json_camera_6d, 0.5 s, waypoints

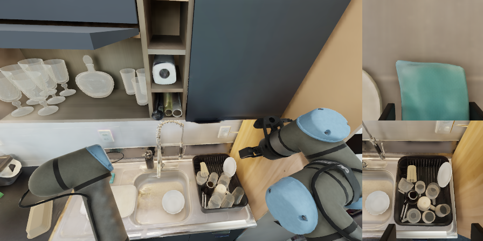R 285 140 580, -5 42 91, 99 -6 8, 88. L -565 436 1085, -18 77 61, -11 -63 77, 85. Camera 1183, 4 -78 -63
{"right": {"position": [0.285, 0.140, 0.580], "rotation": [-0.089, -0.907, 0.412, 0.995, -0.061, 0.081], "gripper": 0.088}, "left": {"position": [-0.565, 0.436, 1.085], "rotation": [-0.978, -0.068, -0.197, -0.111, -0.630, 0.768], "gripper": 0.085}}

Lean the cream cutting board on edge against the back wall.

{"right": {"position": [0.285, 0.140, 0.580], "rotation": [-0.089, -0.907, 0.412, 0.995, -0.061, 0.081], "gripper": 0.088}, "left": {"position": [-0.539, 0.411, 1.042], "rotation": [-0.968, -0.129, -0.215, -0.077, -0.662, 0.746], "gripper": 0.088}}
